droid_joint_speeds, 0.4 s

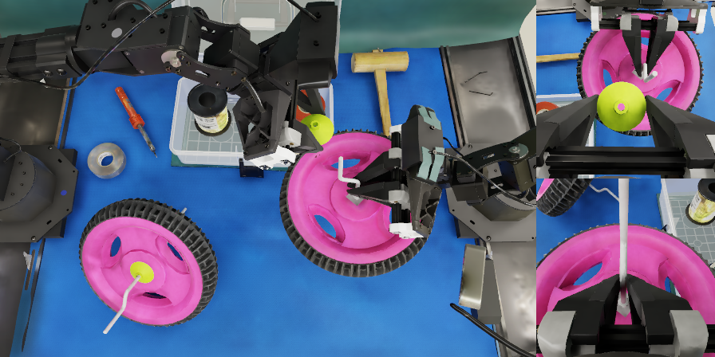R joints 28 -32 48 -51 36 66, -64 -146 233, 9 80 -59, 99 -10 1, 3. L joints -2 11 -23 -1 58 4, -26 -80 344, -7 -68 -73, -100 10 0, 42. Camera -266 -23 805, 35 1 -93, 0 -100 -1

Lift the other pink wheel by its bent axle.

[0.01, 0.00, 0.00, -0.01, 0.00, 0.01, 1.00, 0.00, 0.00, 0.01, 0.00, 0.00, 0.00, 0.47]
